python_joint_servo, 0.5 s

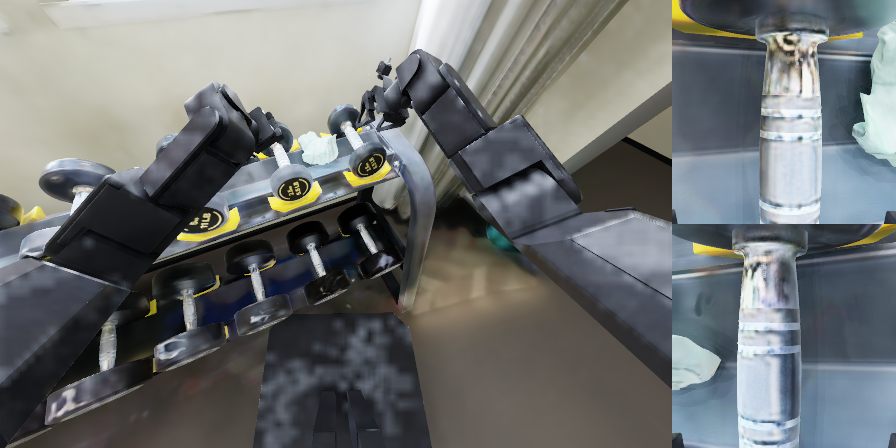R joints -57 15 39 -67 -61 -13 79, 723 -81 109, 28 47 -84, 34 -86 -37, 72. L joints 46 -29 -45 106 46 75 -80, 620 185 112, 53 -16 -83, 33 -86 38, 73. Torso joints 120. Base. Camera 215 25 422, 51 -2 -86, -2 -100 1
right.servo_j([-0.995, 0.265, 0.681, -1.167, -1.064, -0.223, 1.384])
right.gripper.move(0.072)
left.servo_j([0.800, -0.503, -0.777, 1.844, 0.796, 1.311, -1.405])
left.gripper.move(0.073)
torso.move(0.120)
base.move(0.000, 0.000, 0.000)

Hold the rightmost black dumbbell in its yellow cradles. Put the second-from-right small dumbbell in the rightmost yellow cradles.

right.servo_j([-0.996, 0.202, 0.780, -1.017, -1.062, -0.174, 1.260])
right.gripper.move(0.070)
left.servo_j([0.755, -0.410, -0.786, 1.680, 0.877, 1.234, -1.235])
left.gripper.move(0.070)
